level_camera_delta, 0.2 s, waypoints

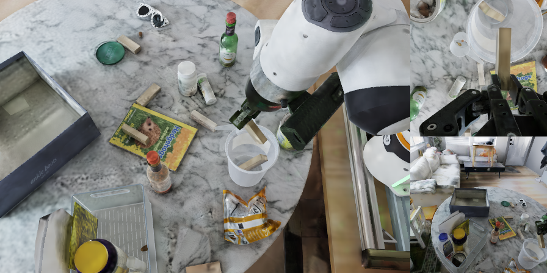R 77 593 342, -17 97 16, -68 1 -73, 14. Camera 816, 0 89 45, 100 0 0

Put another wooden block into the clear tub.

R507528483502499502486
